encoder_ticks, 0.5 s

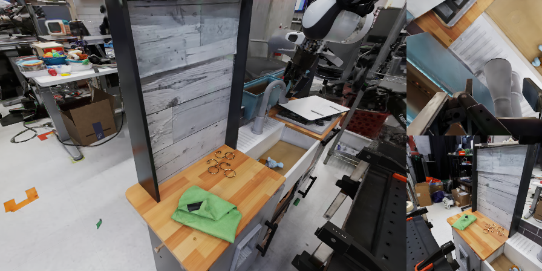R joints -38 59 10 -77 -3 146 -80, 680 -370 168, 21 1 -98, -74 66 -15, 63. Camera 366 390 449, 59 -58 -56, -68 -73 4
1617,2718,2166,1173,2018,3708,1134,63

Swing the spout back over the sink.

1623,2681,2158,1102,2031,3744,1217,55
